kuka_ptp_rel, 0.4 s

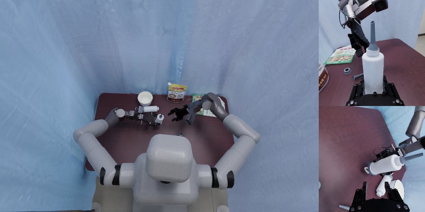R joints 74 45 -92 -76 14 -50 47, 422 -53 148, -15 80 -58, 47 58 67, 44. L joints -66 41 109 -69 -70 -39 -55, 408 32 117, -9 -98 -15, -99 10 -8, 43. Camera -124 41 1285, 48 -1 -88, 2 -100 2

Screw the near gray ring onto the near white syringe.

R: PTP_REL {A1 7.57, A2 -6.45, A3 -6.90, A4 -3.34, A5 0.11, A6 -1.41, A7 19.33}
R: GRIP(45.2)
L: GRIP(0.0)
